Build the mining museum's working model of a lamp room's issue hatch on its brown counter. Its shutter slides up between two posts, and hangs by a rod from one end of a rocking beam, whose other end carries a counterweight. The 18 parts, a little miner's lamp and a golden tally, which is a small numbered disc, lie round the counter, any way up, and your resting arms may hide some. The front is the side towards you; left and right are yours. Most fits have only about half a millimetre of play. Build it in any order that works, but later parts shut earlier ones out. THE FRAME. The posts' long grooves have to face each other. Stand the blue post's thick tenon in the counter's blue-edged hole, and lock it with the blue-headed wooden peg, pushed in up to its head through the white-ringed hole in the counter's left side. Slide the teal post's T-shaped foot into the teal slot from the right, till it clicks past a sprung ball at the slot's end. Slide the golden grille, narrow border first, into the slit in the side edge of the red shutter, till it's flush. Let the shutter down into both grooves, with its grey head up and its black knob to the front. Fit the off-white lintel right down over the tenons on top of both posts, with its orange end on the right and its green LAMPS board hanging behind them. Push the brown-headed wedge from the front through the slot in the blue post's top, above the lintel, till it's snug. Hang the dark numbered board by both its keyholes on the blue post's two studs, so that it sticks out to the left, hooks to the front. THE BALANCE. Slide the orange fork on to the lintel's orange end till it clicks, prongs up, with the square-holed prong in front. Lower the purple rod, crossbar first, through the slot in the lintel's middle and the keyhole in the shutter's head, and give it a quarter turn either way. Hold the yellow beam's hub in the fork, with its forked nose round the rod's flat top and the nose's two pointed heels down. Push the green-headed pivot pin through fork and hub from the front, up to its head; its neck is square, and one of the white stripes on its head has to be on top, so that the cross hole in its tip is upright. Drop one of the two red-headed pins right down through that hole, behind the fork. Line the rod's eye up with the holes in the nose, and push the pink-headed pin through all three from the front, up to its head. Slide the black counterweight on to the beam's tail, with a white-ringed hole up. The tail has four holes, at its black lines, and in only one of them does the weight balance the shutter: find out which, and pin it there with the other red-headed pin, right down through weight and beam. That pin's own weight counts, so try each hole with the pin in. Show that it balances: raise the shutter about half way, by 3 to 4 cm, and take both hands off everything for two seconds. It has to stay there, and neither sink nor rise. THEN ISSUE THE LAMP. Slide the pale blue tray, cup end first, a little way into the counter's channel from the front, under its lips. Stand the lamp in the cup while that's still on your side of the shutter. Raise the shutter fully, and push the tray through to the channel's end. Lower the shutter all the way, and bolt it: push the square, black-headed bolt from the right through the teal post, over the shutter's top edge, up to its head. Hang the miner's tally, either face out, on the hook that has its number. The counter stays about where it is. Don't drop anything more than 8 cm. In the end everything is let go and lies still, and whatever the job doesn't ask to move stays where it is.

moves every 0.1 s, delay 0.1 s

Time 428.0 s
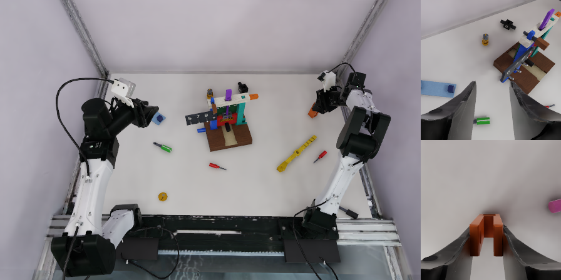C561 R609730423457569558583505555030 L450665378556515581583489445036

R500500500500500500471
R500499500500500500471
R502493496496503500490
R504487493493507500490
R498477495491513499490
R493468499489518496490
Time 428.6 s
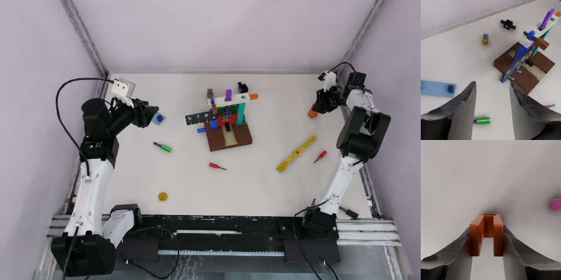C561 R609730422457571557584508553030 L450665378556515581583489445036

R481468500489522494490
R472468500489525492490
R470468499492528492490
R472469498494531491490
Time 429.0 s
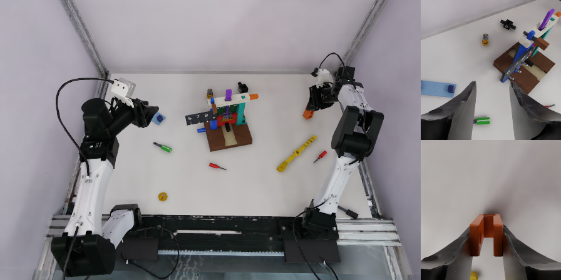C561 R600728422468579552592512538030 L450665378556515581583489445036

R477474496497534491490
R479478496499535491490
R480480497502536491490
R480479501507536491490
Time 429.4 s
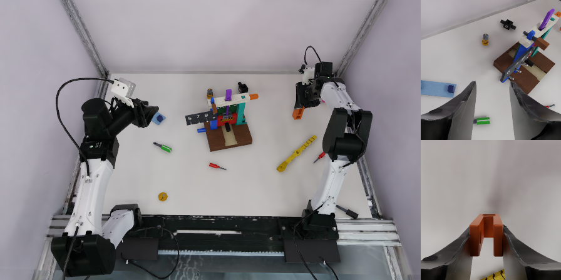C561 R588726420486586550599508513030 L450665378556515581583489445036

R481478503511536492490
R482477504514536492490
R483476504518536493490
R484476504520535493490
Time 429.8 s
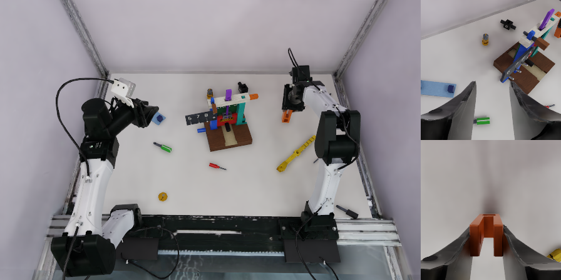C561 R576728417505586551599502487030 L450665378556515581583489445036

R483475504523533494490
R484473506525530495490
R493471509522524496490
R498476508519518497490
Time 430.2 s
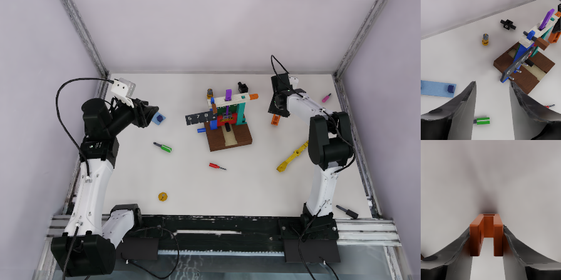C561 R566730414521580556594501465030 L450665378556515581583489445036

R502479508516514497490
R504484505514512497490
R502484504512509496490
R501483505511507496490
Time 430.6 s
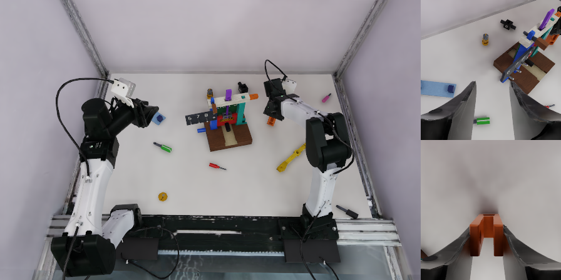C561 R564730414527575560590503456030 L450665378556515581583489445036

R502486504509506497490
R505489504507505497490
R506492503505504497490
R506495502504504497490
